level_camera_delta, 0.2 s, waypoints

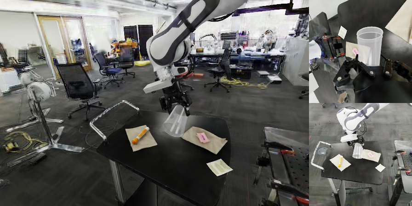R 94 346 606, 28 92 -28, -75 39 53, 76. Camera 443, -2 42 91, 100 5 0

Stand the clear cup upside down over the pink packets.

R540482486541507478460
